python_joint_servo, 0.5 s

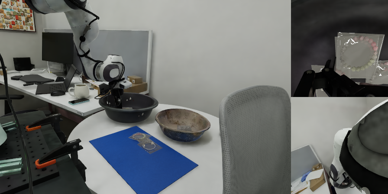R joints 36 66 -8 -87 13 157 44, 609 328 31, 10 4 -99, 38 92 7, 88. Camera 82 -538 447, 62 73 -30, 77 -63 5
arm.servo_j([0.630, 1.145, -0.138, -1.510, 0.228, 2.737, 0.767])
arm.gripper.move(0.088)

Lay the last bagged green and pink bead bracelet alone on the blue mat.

arm.servo_j([0.653, 1.048, -0.157, -1.598, 0.231, 2.720, 0.783])
